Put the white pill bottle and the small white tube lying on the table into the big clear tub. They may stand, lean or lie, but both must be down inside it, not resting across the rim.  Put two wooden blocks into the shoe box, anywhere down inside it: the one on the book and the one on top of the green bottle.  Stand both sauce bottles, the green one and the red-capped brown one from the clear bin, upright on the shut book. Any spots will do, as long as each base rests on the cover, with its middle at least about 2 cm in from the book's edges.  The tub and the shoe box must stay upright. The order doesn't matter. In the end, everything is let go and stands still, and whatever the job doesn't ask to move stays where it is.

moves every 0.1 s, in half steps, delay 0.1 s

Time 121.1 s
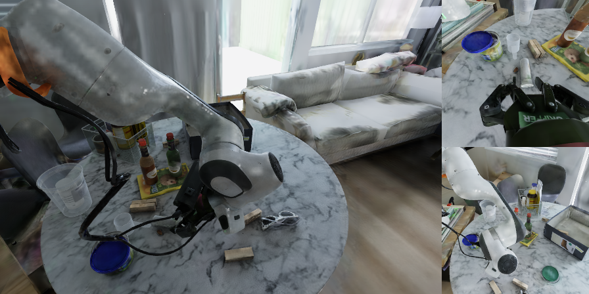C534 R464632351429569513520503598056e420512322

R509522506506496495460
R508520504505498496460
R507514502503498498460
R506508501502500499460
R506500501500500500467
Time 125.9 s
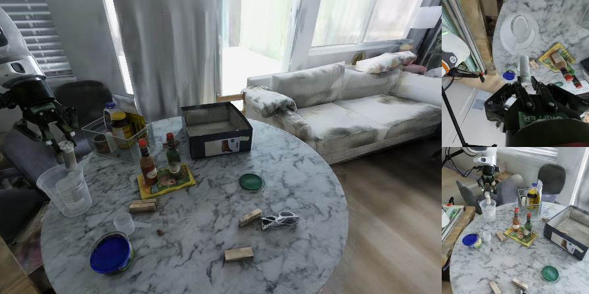C534 R396578368538587469553507584033e347468284

R461490479492506476490
R470494480493506478490
R477502483493506480490
R485508484492506483490
R491512484493506485490
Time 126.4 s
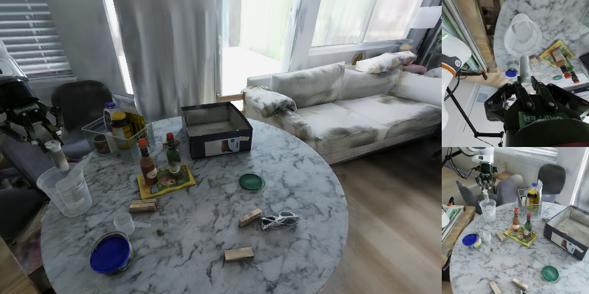C534 R390578368548581467555502583033e345468285

R493514485492504486490
R495514484493504488490
R496512485493504488490
R498508484494504489490
R499502483494504492490
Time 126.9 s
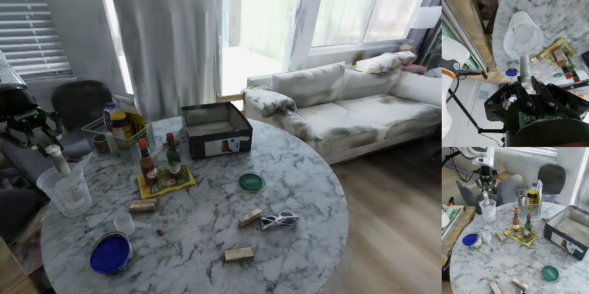C534 R389582368552578465556500583033e346468289

R501496484495504494490
R501492484496504495490
R501490484496502495490
R502492483495502496490
R501492484
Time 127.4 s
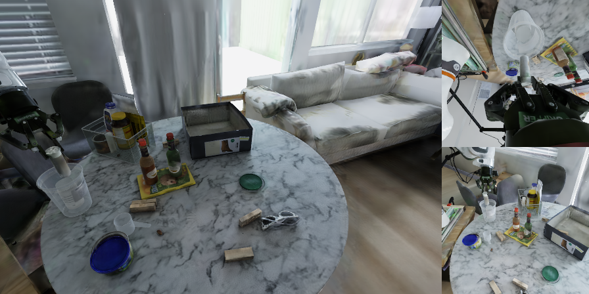C534 R389582368553576463557500582033e346467290

R500494490
R498496494
hold
hold
hold
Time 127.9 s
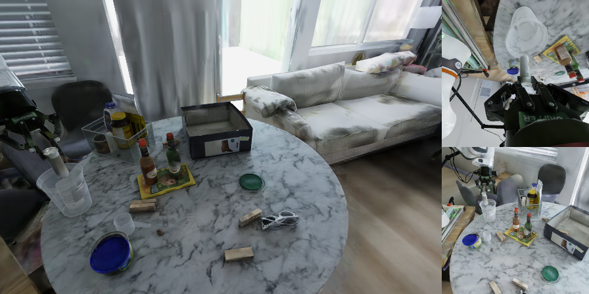C534 R388582366554575462557501582033e346467290

hold
hold
hold
hold
hold
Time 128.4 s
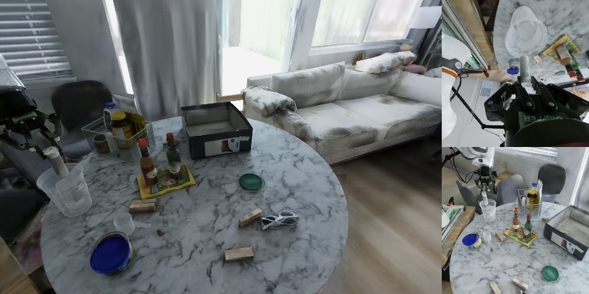C534 R389581366554575462558500582033e346467290

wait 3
R500508497
R499514498
R499520498
R498524501
R500526503
R499530506
R498534507
R497536510
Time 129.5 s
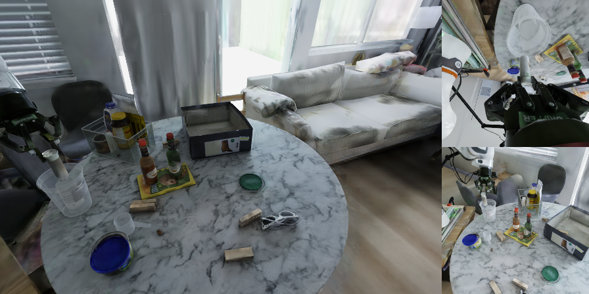C534 R389583365554575461558501582033e347467290

R497538510
R496536511504500499490
R497536510
R497538510
R499538508
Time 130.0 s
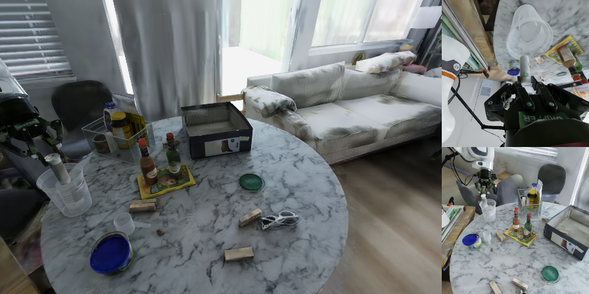C534 R389586364555574461557501582033e347467292

R496542508
R496544508
R494550509
R492556509
R490562510504502505490
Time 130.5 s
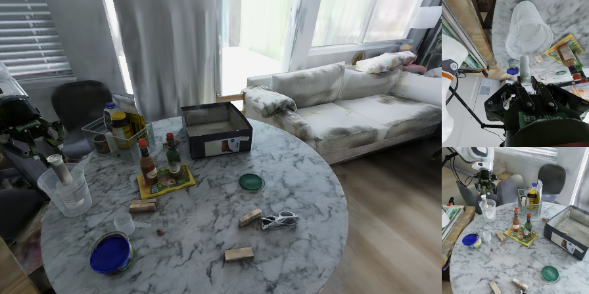C534 R390586364556573461557500582033e348467293

R500500500500500500490
R500500500
hold
hold
R497504500
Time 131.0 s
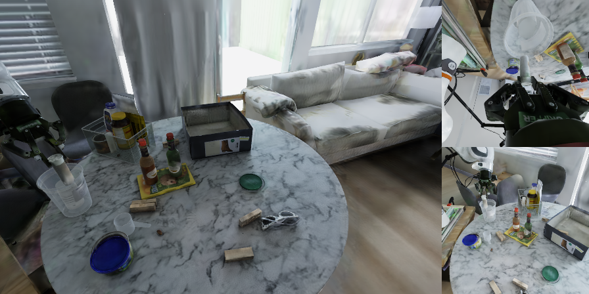C534 R391586364557572461557499582033e348467293

R497504500
R492498503
R486492508501502504490
R483492511502502506490
R480492513502502506490
R479492516500502507490
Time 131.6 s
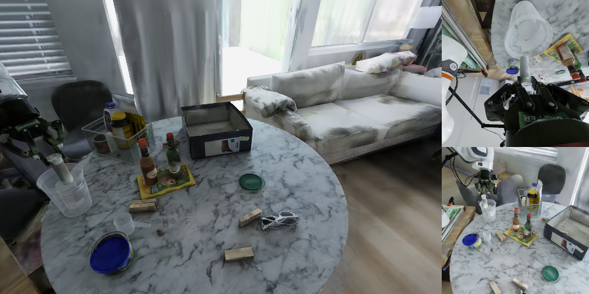C534 R390585365557573462557499582033e347467292

R483494513499502506490
R484496512499502506490
R483496513499502506490
R486498511499502506490
R489498508
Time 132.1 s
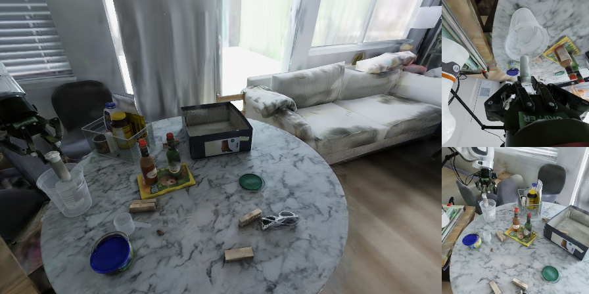C534 R388585366555574463557499582033e347467292

R490498507
R492500506
R492500506
R492500506
R494500505
R497500502
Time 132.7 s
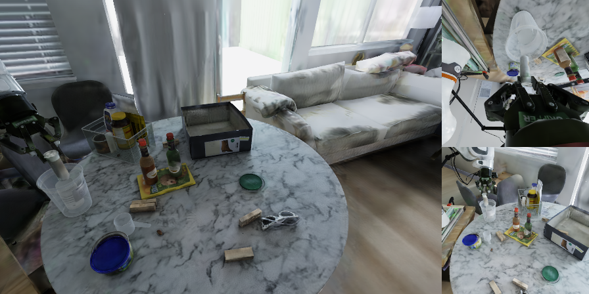C534 R387585367554575463557499582033e347467292

hold
hold
hold
hold
hold
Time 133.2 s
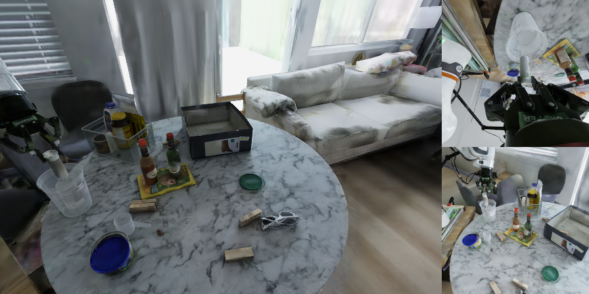C534 R386585367554575462558500582033e347467293

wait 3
R500504500
R502510499
R502516499
R504522499
R504522499
R506524501
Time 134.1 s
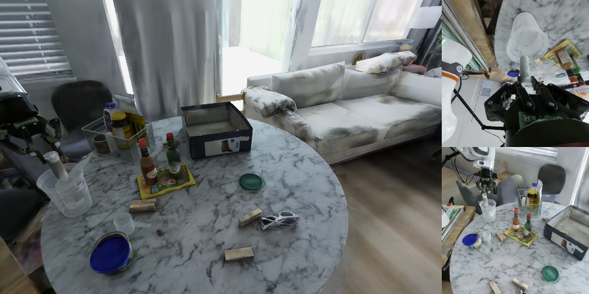C534 R386586367553575461558502582033e348468294

R507526502
R506528505
R506530505505498496490
R508528507506498495490
R509530506506498495490
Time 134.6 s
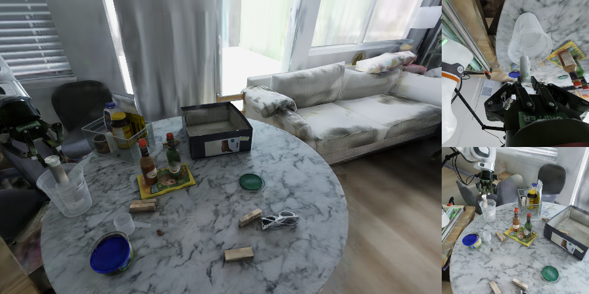C534 R386589366552575459558504581033e349468297

R509530506508498494490
R509532506508498494490
R511534504508498494490
R510532503508498497490
R510532503508498497490
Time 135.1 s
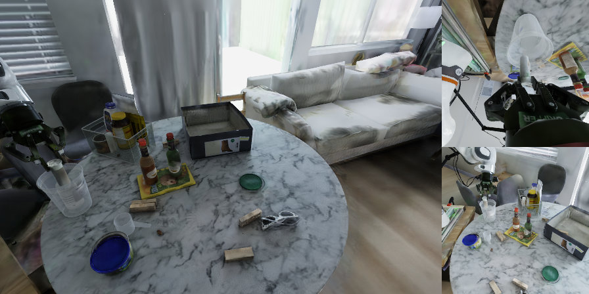C534 R386592366552574458559504581033e350468299

R508532504508498497490
R508532504508498494490
R508534504508498494490
R507532502506498495490
R505532504508496497490
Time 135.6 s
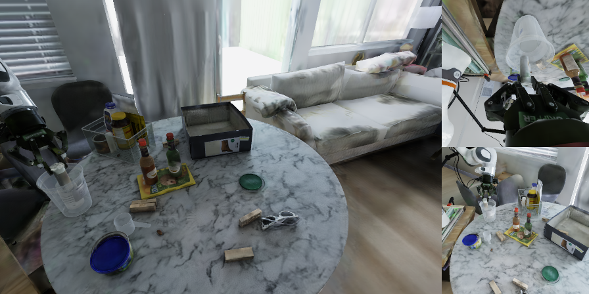C534 R387595366552574458559504581033e352468302

R505532504508496497490
R505532504509496496490
R507534502509498496490
R507532502508498497490
R507532502508498497490
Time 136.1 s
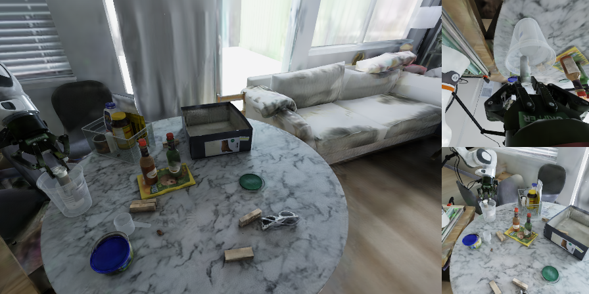C534 R387599366552575459559504581033e353469305

R505532504506498495490
R505534504506498495490
R504534505508498497490
R504532505508498497490
R504532505508498497490
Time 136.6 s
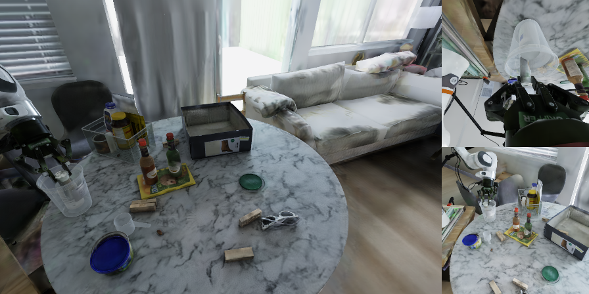C534 R387602366552574458559504581033e355469308

R504532505508498497490
R504532505508496497490
R504534505508496497490
R504530505508498497490
R505532504508498497490
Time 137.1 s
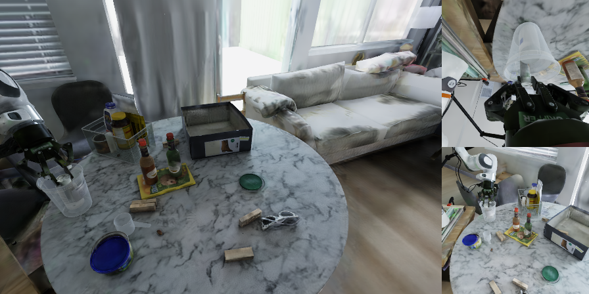C534 R387605366553574458558504581033e356470310

R505532504508498497490
R504532505508498497490
R504526505508498497490
R504520505508498497490
R505516506509498498490
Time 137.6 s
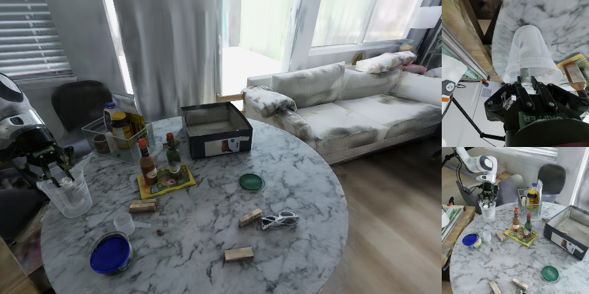C534 R387608366553574458559504581033e357471313

R505514506509498498490
R505512506509498498490
R504510502506498498490
R502508496
R502506496
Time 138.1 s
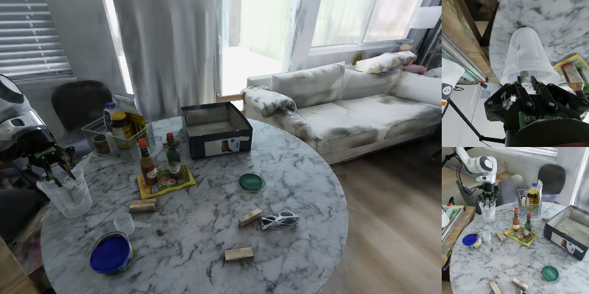C534 R387610367554575461558501581033e358471313

R500502497
hold
hold
hold
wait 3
R500498500500500500514
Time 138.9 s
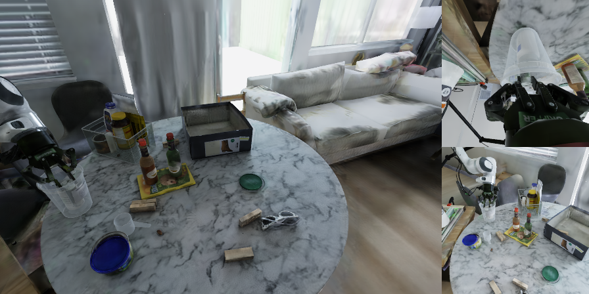C534 R387611367554575461558501581033e358471313

R498498501500500500508
R498498501500500500508
hold
hold
hold
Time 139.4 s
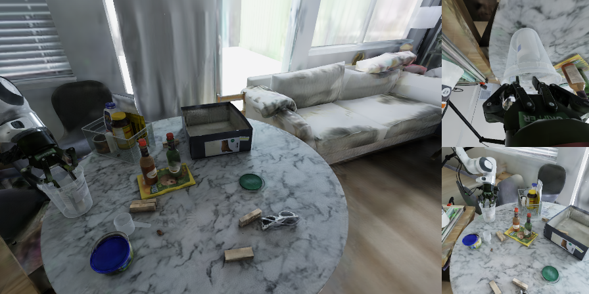C534 R387611367554575461558501581041e358471313

hold
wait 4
R498484501
R494470502
R492450503
R488432501
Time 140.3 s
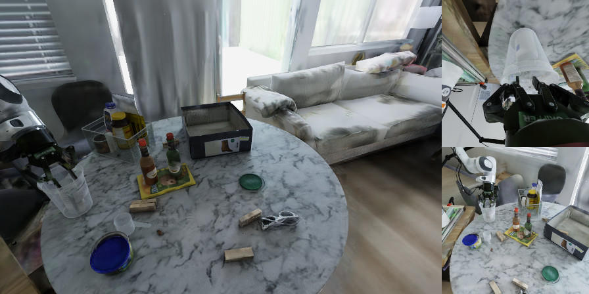C534 R387609368554575462558499582041e357470311

R489418498
R489412496
R491420494
R493430490494500502500
R494446489494500502500
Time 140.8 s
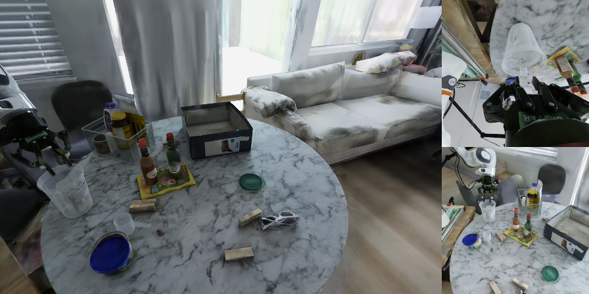C534 R386596369554576463558498581041e352468303

R493460488493500500500
R493476488491500502500
R493486488491500502500
R493492490492500503500
R493494490492500503500
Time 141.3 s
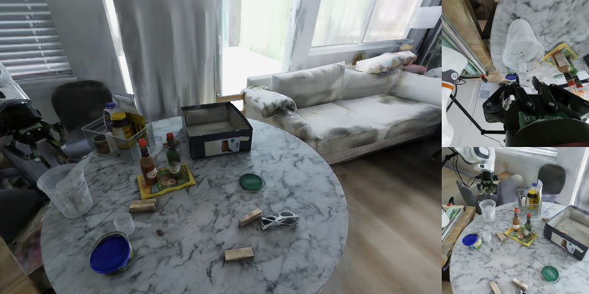C534 R386591369555575464557497582041e349468298

R493494490492502503500
R493494490492502503500
R494494492494500502500
R496496495
hold
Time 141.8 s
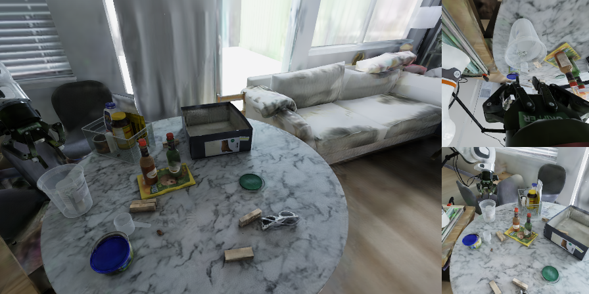C534 R385590368554575462558500582041e349468298

hold
hold
hold
hold
hold
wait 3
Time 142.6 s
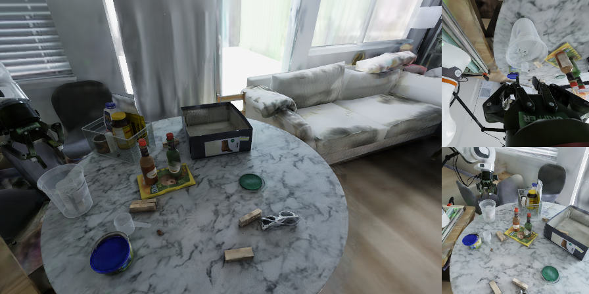C534 R385590368554575461558501582041e349468298

hold
hold
hold
hold
hold
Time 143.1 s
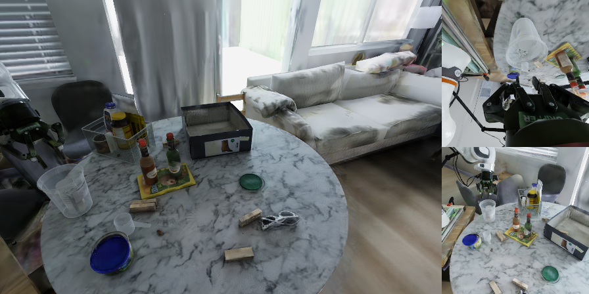C534 R385590368554575461558501582041e349468298

hold
hold
hold
hold
hold
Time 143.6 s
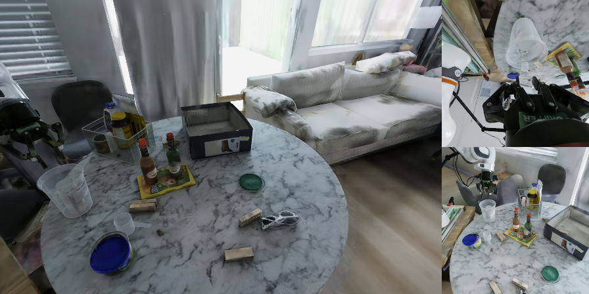C534 R385590368554575461558501582041e349468298

hold
hold
hold
hold
hold
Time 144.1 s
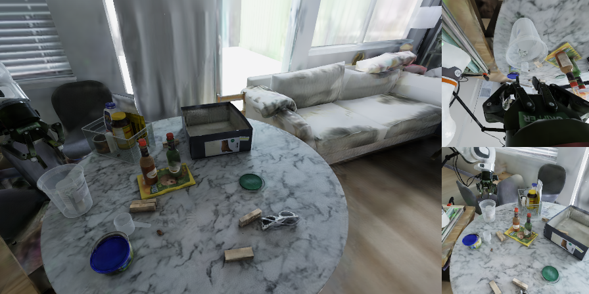C534 R385590368554575461558501582041e349468298

done
